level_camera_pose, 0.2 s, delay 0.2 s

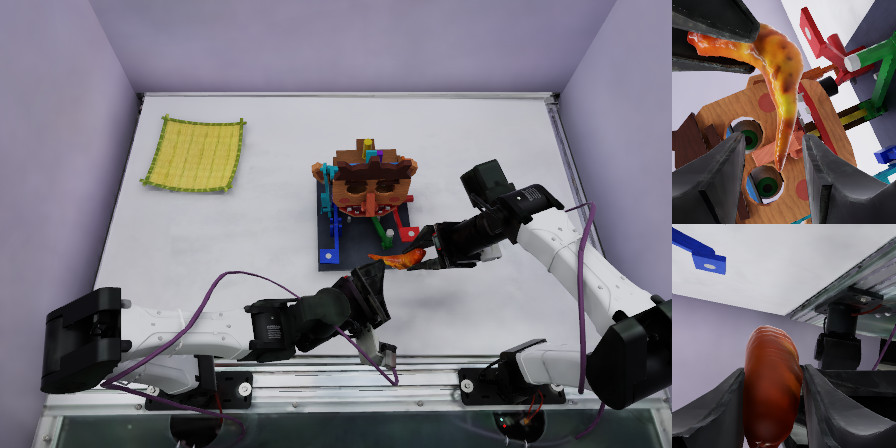R 152 782 365, -56 83 1, 23 17 -96, 28. L 80 774 333, 77 36 54, -39 92 -6, 33. Camera 954, 1 87 49, 100 -1 0
R538696341444583501523517404028 L520694333577536554461592494033

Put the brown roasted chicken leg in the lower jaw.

R538696341444583501523517404000 L523696336577536552461592493033
